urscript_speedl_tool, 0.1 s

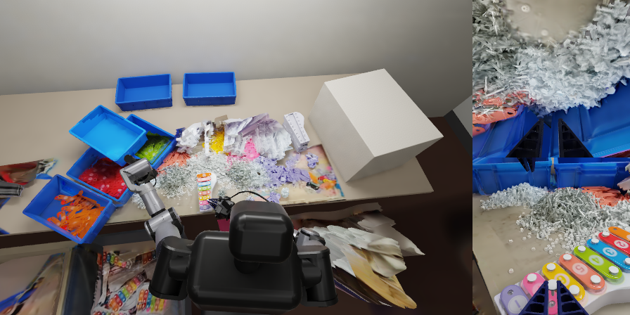R -121 1214 392, -87 22 45, 46 0 89, 10. L -459 1189 505, -13 97 22, -87 0 -48, 16. Camera 1284, 2 88 48, 100 -2 0

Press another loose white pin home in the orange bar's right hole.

speedl(in_tool([-0.008, -0.006, 0.006, 0.00, 0.00, 0.00]), a=5) # right
rq_move(255) # right
speedl(in_tool([-0.010, 0.032, 0.032, -0.13, 0.14, -0.65]), a=5) # left
rq_move(214) # left
